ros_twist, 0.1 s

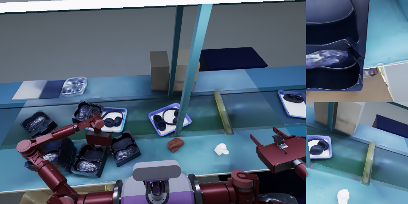R 180 -479 589, 92 3 -38, 14 -96 26, 92. L 370 363 129, -32 7 -94, -23 -97 0, 92. Camera -128 17 1215, 65 -4 -76, -7 -100 -1

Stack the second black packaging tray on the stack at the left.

right_twist: {linear: {x: 0.000, y: 0.000, z: 0.000}, angular: {x: 0.00, y: 0.00, z: 0.00}}
right_gripper: {position: 0.092}
left_twist: {linear: {x: -0.011, y: -0.014, z: -0.042}, angular: {x: 0.00, y: 0.00, z: 0.00}}
left_gripper: {position: 0.052}
